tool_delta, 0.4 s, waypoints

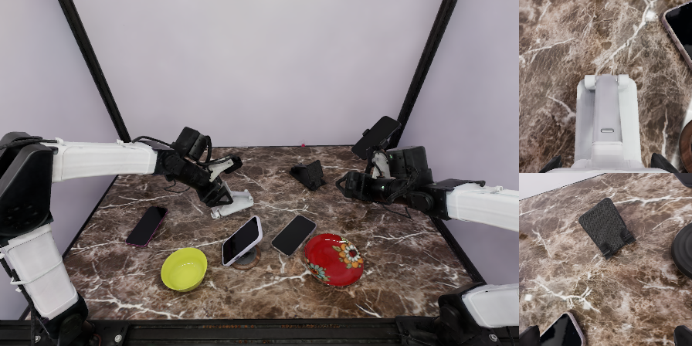R 257 490 512, -35 58 73, 92 37 15, 95. L -112 525 524, 54 80 27, 44 0 -90, 65. Camera 635, -1 65 76, 100 2 0

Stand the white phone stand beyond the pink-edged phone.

R500500500500500500500 L426371437536499451458
